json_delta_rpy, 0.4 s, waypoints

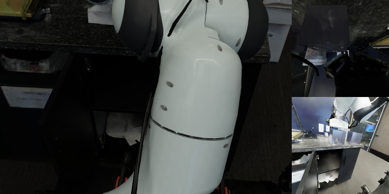R 785 225 561, 83 4 -56, -4 100 0, 17. Camera -194 -9 1245, 63 11 -77, 15 -99 -1

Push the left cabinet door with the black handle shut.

{"arm": {"position": {"x": -57.6, "y": 39.2, "z": 17.4}, "rotation": {"roll": -1.5, "pitch": 4.8, "yaw": 7.0}, "grip": 0.18}}
